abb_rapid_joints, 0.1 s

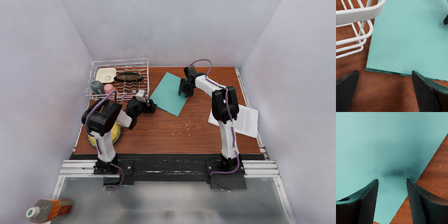R joints 20 133 107 -37 -3 29, 483 -96 30, 38 21 -90, -9 -96 -26, 45. L joints -19 112 33 60 7 -13, 405 130 30, 84 -43 -34, -35 -90 26, 85. Camera -110 11 854, 48 0 -88, 0 -100 0
T_ROB_R: MoveAbsJ [20.4,133.2,106.7,-37.1,-3.1,29.4], vmax, fine, tool0;
T_ROB_R: g_MoveTo 45.0;
T_ROB_L: MoveAbsJ [-19.5,112.2,32.7,60.4,6.9,-13.2], vmax, fine, tool0;
T_ROB_L: g_MoveTo 85.5;

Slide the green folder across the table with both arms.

T_ROB_R: MoveAbsJ [19.5,134.9,107.0,-29.7,-2.5,29.1], vmax, fine, tool0;
T_ROB_R: g_MoveTo 44.9;
T_ROB_L: MoveAbsJ [-20.4,114.9,35.0,63.7,5.9,-13.1], vmax, fine, tool0;
T_ROB_L: g_MoveTo 85.8;
